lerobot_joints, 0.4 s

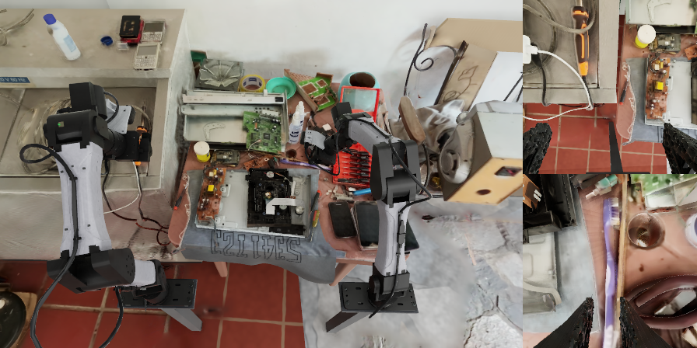R joints 10 129 99 -50 -28 -68, 447 -150 44, 7 49 -87, 98 -17 -2, 24. L joints 12 77 98 -85 7 10, 273 350 313, 45 -1 -89, 1 -100 2, 94. Camera -192 24 964, 53 0 -85, 2 -100 1
{"right_j1.pos": 9.8, "right_j2.pos": 128.6, "right_j3.pos": 98.9, "right_j4.pos": -50.1, "right_j5.pos": -28.2, "right_j6.pos": -67.8, "right_grip.pos": 26, "left_j1.pos": 11.9, "left_j2.pos": 76.9, "left_j3.pos": 98.5, "left_j4.pos": -84.9, "left_j5.pos": 6.7, "left_j6.pos": 9.7, "left_grip.pos": 100}

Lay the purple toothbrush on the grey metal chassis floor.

{"right_j1.pos": 9.8, "right_j2.pos": 129.1, "right_j3.pos": 97.0, "right_j4.pos": -47.6, "right_j5.pos": -28.0, "right_j6.pos": -68.8, "right_grip.pos": 25, "left_j1.pos": 11.9, "left_j2.pos": 76.9, "left_j3.pos": 98.5, "left_j4.pos": -84.9, "left_j5.pos": 6.7, "left_j6.pos": 9.7, "left_grip.pos": 100}
